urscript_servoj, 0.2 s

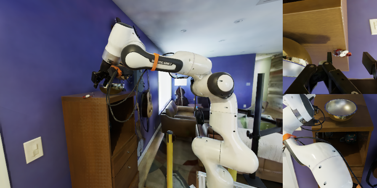R joints 78 -13 -48 -84 -38 107 38, 609 134 674, 66 -15 -74, 15 99 -7, 56. Camera 113 620 695, 43 -89 -12, -90 -43 -4
servoj([1.3620, -0.2260, -0.8304, -1.4668, -0.6687, 1.8724, 0.6561])
rq_move(91)

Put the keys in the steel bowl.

servoj([1.3609, -0.0479, -0.9872, -1.3638, -0.4670, 1.9357, 0.5125])
rq_move(88)
